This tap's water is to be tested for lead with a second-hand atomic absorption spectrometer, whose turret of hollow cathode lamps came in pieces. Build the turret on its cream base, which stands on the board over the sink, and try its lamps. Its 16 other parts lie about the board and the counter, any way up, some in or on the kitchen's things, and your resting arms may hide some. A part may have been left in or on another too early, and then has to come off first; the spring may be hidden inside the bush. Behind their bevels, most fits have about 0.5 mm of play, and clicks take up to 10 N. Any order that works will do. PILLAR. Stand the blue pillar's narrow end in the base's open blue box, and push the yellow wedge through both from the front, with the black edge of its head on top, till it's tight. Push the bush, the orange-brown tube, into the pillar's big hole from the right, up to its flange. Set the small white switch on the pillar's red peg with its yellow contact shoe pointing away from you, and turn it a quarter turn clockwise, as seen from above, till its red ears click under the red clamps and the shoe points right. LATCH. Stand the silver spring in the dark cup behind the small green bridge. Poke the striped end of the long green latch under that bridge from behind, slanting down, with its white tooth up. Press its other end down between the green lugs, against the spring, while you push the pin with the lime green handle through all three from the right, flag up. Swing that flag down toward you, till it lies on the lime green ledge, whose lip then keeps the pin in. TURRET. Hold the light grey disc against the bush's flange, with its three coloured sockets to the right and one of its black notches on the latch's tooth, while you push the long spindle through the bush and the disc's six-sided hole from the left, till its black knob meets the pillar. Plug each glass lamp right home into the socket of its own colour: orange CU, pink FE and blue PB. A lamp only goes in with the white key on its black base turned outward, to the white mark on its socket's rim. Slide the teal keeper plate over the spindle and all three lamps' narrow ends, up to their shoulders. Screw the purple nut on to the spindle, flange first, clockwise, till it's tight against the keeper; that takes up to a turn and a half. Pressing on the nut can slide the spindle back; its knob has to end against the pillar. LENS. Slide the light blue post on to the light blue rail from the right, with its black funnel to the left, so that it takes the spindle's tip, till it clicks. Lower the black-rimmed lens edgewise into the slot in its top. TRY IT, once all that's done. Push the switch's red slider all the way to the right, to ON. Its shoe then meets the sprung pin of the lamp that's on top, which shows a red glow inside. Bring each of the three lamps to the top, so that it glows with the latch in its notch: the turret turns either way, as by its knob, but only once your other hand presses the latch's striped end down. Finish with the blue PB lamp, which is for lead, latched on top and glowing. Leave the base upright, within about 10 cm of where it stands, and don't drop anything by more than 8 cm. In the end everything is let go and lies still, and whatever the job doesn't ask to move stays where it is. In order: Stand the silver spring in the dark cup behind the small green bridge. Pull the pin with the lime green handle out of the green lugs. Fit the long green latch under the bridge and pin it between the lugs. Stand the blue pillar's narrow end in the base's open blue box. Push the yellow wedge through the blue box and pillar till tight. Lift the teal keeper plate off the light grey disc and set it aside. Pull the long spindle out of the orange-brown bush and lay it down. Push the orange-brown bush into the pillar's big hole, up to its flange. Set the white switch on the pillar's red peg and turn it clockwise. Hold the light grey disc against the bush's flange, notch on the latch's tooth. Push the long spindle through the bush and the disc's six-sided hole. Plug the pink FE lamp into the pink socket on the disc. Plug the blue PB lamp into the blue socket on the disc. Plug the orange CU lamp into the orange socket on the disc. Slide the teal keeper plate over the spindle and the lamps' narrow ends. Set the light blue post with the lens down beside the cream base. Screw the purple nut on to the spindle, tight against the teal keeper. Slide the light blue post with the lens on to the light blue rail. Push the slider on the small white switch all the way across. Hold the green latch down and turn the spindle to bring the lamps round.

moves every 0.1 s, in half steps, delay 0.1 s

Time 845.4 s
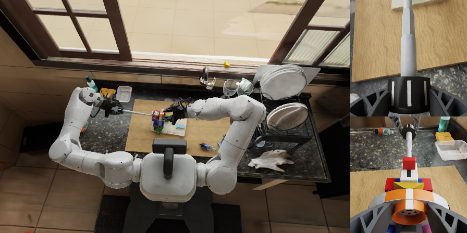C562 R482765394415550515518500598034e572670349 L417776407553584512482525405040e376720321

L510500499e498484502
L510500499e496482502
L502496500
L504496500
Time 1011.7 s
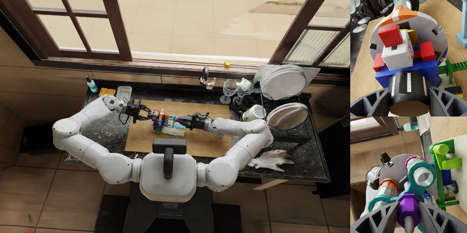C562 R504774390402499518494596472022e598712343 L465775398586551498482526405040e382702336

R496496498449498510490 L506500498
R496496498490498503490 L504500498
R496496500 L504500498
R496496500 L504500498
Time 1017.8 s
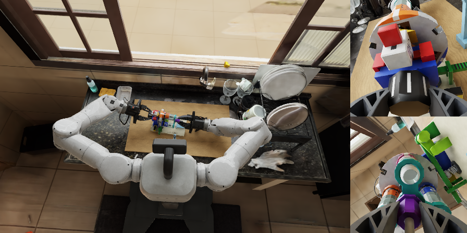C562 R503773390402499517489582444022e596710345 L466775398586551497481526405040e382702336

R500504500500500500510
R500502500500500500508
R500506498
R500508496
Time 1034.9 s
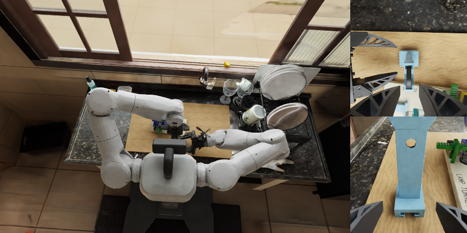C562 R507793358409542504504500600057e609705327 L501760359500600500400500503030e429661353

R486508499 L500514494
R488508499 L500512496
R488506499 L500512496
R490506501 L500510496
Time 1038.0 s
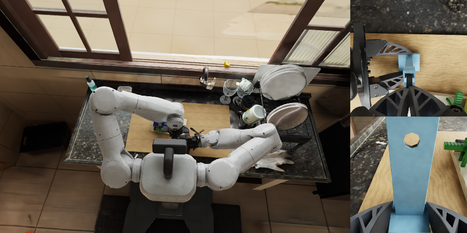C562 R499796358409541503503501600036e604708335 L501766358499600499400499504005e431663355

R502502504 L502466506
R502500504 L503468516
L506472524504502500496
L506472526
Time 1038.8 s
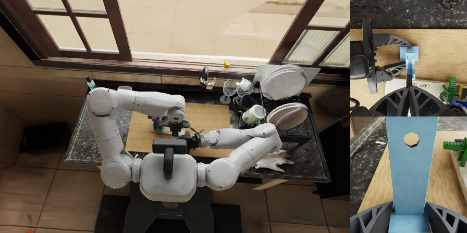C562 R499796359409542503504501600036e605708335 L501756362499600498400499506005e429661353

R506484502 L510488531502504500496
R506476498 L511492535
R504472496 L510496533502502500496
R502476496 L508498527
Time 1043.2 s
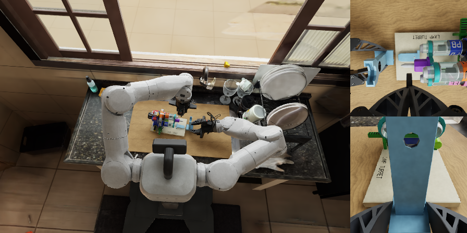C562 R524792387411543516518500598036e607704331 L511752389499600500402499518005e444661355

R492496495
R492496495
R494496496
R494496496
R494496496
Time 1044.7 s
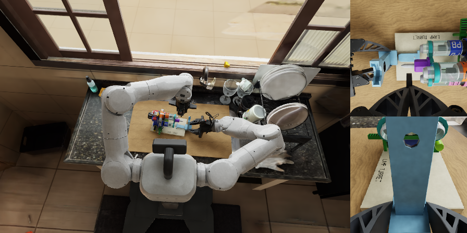C562 R521793387411542515516501599036e606705333 L511752389499600500402499518006e444661355

R500502502
R502502504
hold
hold
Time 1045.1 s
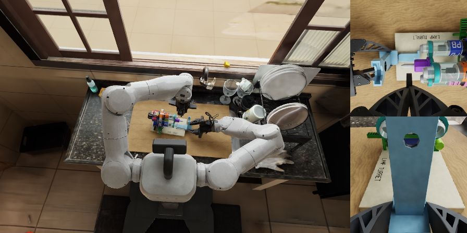C562 R521793387411542515517501599036e606705333 L511752389499600500402499518006e444661355

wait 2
R498502502500500498490
R496502504
R494502502
R492502501
R492502501
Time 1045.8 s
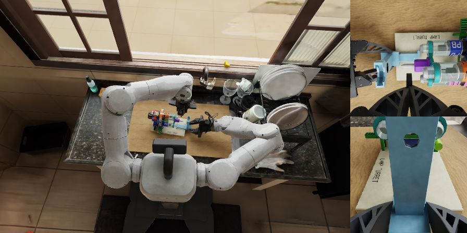C562 R520793388411543515517500599036e605705334 L511752389499600500402499518006e444661355

R492502499
R492502499
R488502499
R490502501
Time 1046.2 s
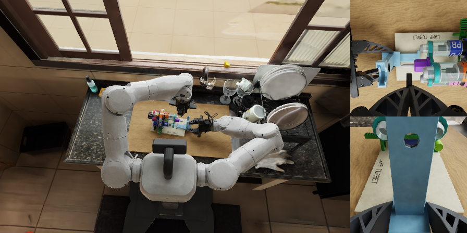C562 R519793388411543515517500599036e605705335 L511752389499600500402499518006e444661355

R496502500
hold
hold
R494502502
R488502503
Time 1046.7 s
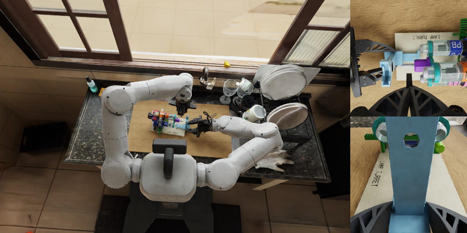C562 R518793388411543515516501599036e604705335 L511752389499600500402499518006e444661355

R486502503
R486502503
R486500503
R486500503
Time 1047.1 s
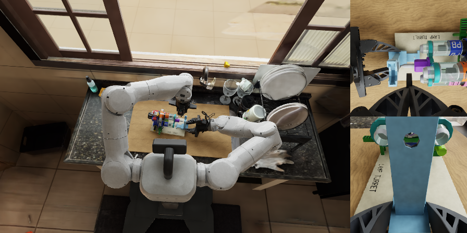C562 R515793389411543515516501599036e603705337 L511752389499600500402499518006e444661355

R484502503
R484502503
R486500503
R486500503
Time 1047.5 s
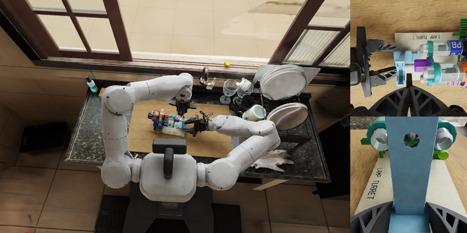C562 R513793389411543515516501599036e602705338 L511752389499600500402499518006e444661355

R490500503
R490500503
R488500503
R486500503
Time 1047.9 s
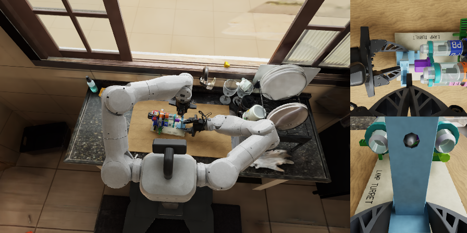C562 R511793389411543515516501599036e602705339 L511752389499600500402499518006e444661355

R486500503
R492500503
hold
hold
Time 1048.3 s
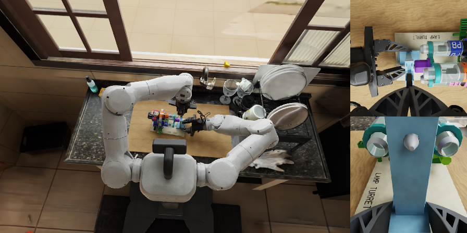C562 R509793390411543515516501599036e601705340 L511752389499600500402499518006e444661355

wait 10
R498500500
hold
R498500500500500500514
R498500500500500500512
R498500500500500500510
hold
hold
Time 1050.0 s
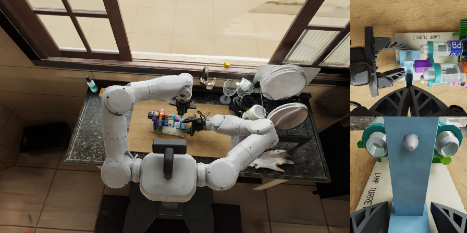C562 R509794390411543515517501599046e601705340 L511752389499600500402500518006e444661355

hold
R510494497 L500504500
R520490497 L498508500
R524488496 L498512500
R522488496 L498514498
R520488497 L498512498
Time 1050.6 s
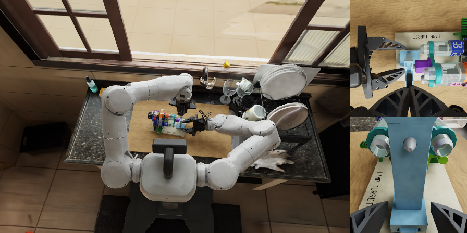C562 R512792389411543515517501599046e603704338 L511753390500600500402500518006e444661355

R512494497 L498508498
R512496497 L498508500
R514494497 L498510500
R516492497 L498510498
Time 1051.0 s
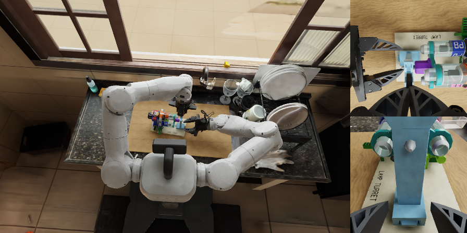C562 R515790389411543515517501599046e604704336 L511754390500600500402500518006e444662356

R514492497 L498510498
R512494497 L500508500
R512494497 L498508500
R510496497 L498508500
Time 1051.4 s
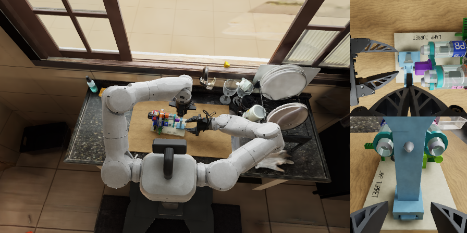C562 R517789389411543515517501599046e605703334 L510756389500600500402500518006e444662356

R510496497 L498508500
R510496497 L498506498
R508496497 L498506498
R508496497 L500506500
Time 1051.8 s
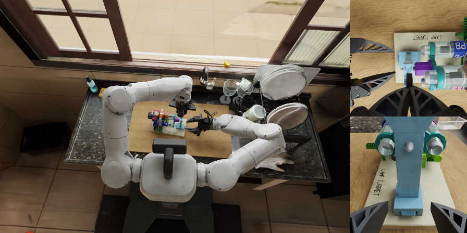C562 R518788388411543515517501599046e606703333 L510756389500600500402500518006e444662356

R506496498 L498506500
R504498498 L498506500
L498508500
L498510500
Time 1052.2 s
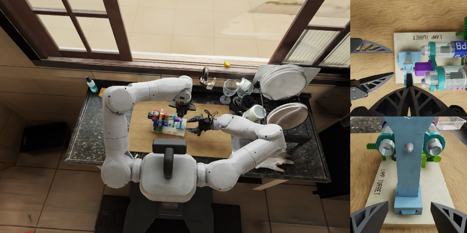C562 R519788388411543515517501599046e607702332 L510757389500600500402500518006e444663356

L498510500
L498510498
L498512498
L498512498
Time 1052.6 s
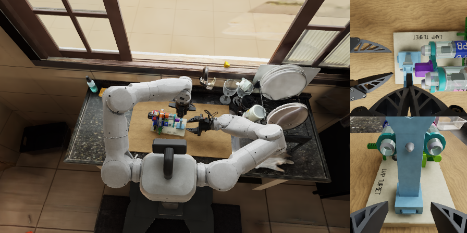C562 R519788388411543515517501599046e607702332 L510758390500600500402500518006e444663357

L498508500
L500504498
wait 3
L500506500
L500508500
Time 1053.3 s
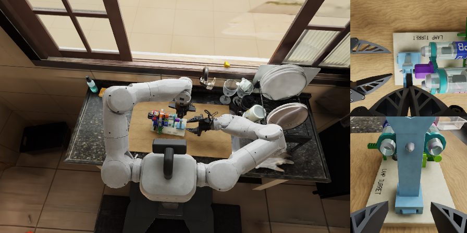C562 R519788388411543515517501599046e607702332 L510759389500600500402500518006e445664357

L502508498
L502504500
L500502500
hold
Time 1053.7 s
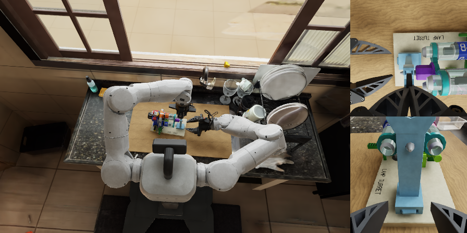C562 R519788388411543515517501599046e607702332 L511761389499600500402500518006e445664357

hold
L500504500
L500506500
L498508500
L498506500
L500506500
L500506500
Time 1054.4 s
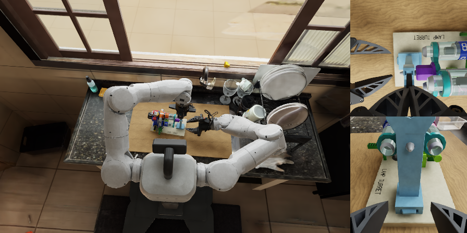C562 R519788388411543515517501599046e607702332 L511762389500600500402500518006e445665358

L500508500
L498504500
L498506500
L500506500
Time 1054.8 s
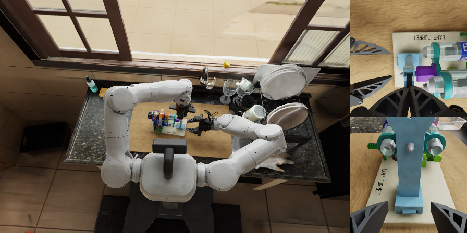C562 R519788388411543515517501599046e607702332 L511763389500600500402500518006e445665358

L500508500
L500506500
hold
hold
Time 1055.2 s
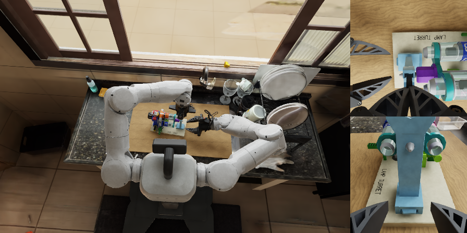C562 R519788388411543515517501599046e607702332 L511764390500600500402500518006e445665358

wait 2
L498500500500500500514
L498500500500500500510
L500500498498500500507
hold
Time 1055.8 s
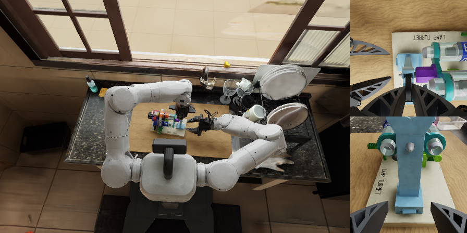C562 R519788388411543515517501599046e607702332 L510764390499600499402499518015e445665358

hold
hold
L500488500
L500476500
L502474502
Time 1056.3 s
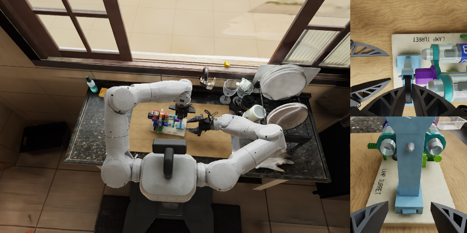C562 R519788388411543515517501599046e607702332 L510763389499600498402499518015e445665358

L502472504
L500470504
L502474504
L496474504502494498500
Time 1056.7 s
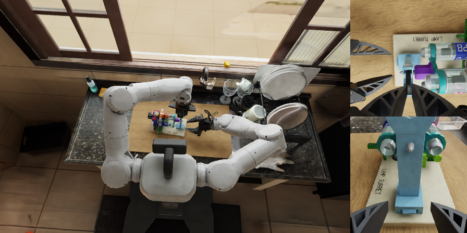C562 R519788388411543515517501599046e607702332 L510758389499600498402499518015e444663357

L490472505500490494500
L486468505499490492500
L484470505500490494500
L488474503500492494500
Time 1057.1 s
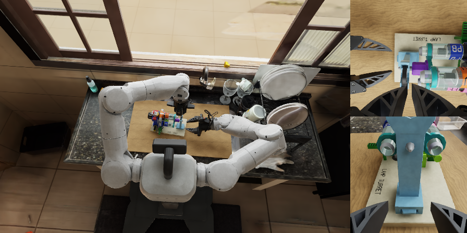C562 R519788388411543515517501599046e607702332 L508753390503600498401503512015e441661355

L486476503499486490500
L484474503497478486500
L480474505497478486500
L478478508495478486500
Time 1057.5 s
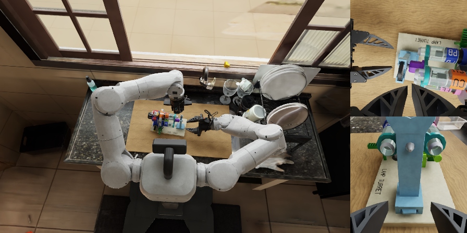C562 R519788388411543515517501599046e607702332 L505749390510599497400510501015e434660353

L478480506493476484500
L476480506495476484500
R502490494498502498500 L480484505495482488500
R503482488496504496500 L484488505495488492500
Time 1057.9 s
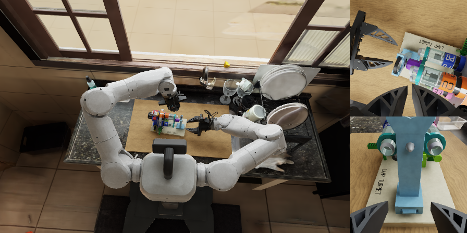C562 R519788388411543515517501599046e607702331 L501745391520598495403519485015e425660351

R501474486496506496500 L486490505497488492500
R501474484498508496500 L486490503497486492500
R501474484498506496500 L486490503495488492500
R501480488498504496500 L488492503496490494500
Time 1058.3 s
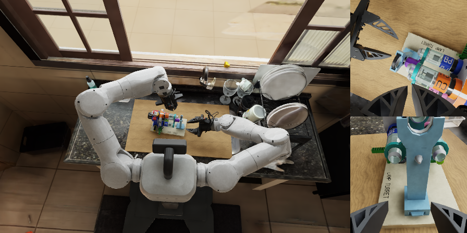C562 R520783384413547517521503598046e610700325 L499744391525597494406523476015e420661350

R497480488496510494494 L484492505495488492495
R495480484493514492494 L480492503493484490495
R491474483493514492500 L478490506493482488500
R491476487493512492500 L480490505495484488500
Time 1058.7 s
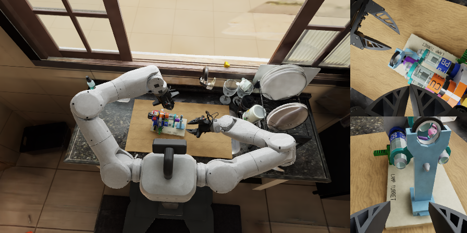C562 R520780381417552521528506596041e613698318 L495743392531595493410527466011e415662348

R487478487493514492491 L480492505493484488500
R485482485493516492491 L478494504491482489500
R481480481493516492495 L476494506491482489500
R485484487496512494500 L480494505493486490500
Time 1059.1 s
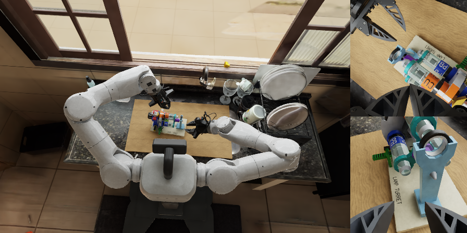C562 R517776378424559527539509592033e615698313 L491742393539592492417532454010e408664346

R481486489496512494491 L480496505491486491500
R479488489495516492491 L478498504489484489500
R473484484495514492495 L474500506489482489500
R477488488495512492500 L478500504491484491500
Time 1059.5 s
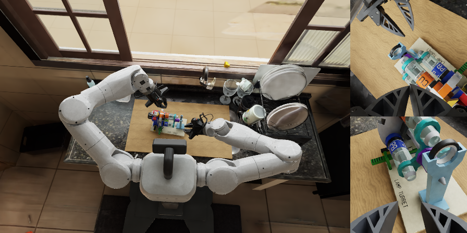C562 R514774376430564532550511586025e615698312 L487741394547588491425534444010e403667344

R475490490495512492491 L480500503491486493500
R473492490495514492491 L480502503489486491500
R469496486495512492494 L476502506489486491500
R471498486495512492500 L476504506489484491500
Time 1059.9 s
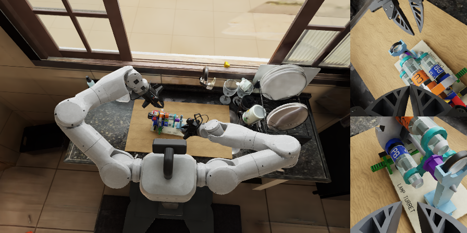C562 R509772374438569537559511580017e613694317 L484741394553584490433534435010e398670342

R471498490495512492493 L478504506487484491500
R469498490496512494493 L478506504487486491500
R467500492498512494500 L478506506489486491500
R467502490497514492500 L478506506489486491500
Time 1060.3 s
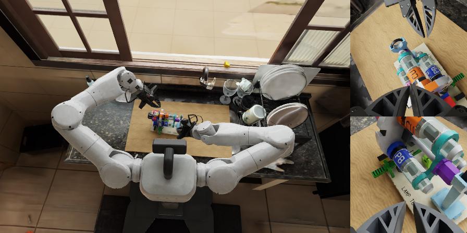C562 R504772373445573541568511572009e608690326 L479742395559580489442532426010e394673340

R477500492498508494500 L484504503491490493500
R475502492498506496493 L484506503492492495490
R476504498498512496493 L482508503489490493490
R468506494498512494500 L480510503487488491500
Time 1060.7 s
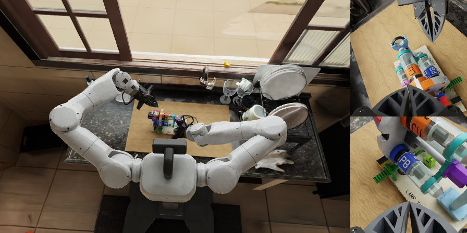C562 R499772372452576544575509566001e600687336 L476743395564576488449530420001e391676339

R468506496498512494500e440484556 L480510503487488491500
R474504498498510494500 L484508503492490495500
R476504500498510494500 L484508503490490495500
R472506502498512496500 L486508503487490493500
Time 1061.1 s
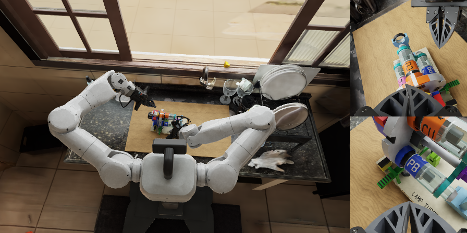C562 R494773371459578547581508558000e590684346 L473744396568572487456526414000e389679338

R468508502500512496500 L482512505487490493500
R468510502500512494500 L482512503487490493500
R472508500498512494500 L484512503489490493500
R472508502498512496500 L484512503489490493500
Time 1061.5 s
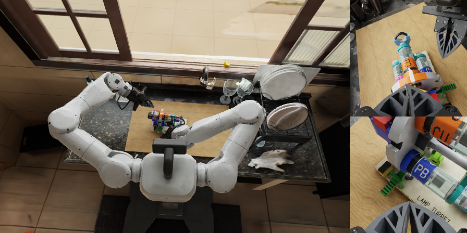C562 R489775372467580549586505550000e579685353 L470746396573567486463521409000e388681337

R470510504500512496500 L486512503487490493500
R470512504500512496500 L484514503487490493500
R470512504500512496500 L484516503487490493500
R472512504500512496500 L484514503487490493500
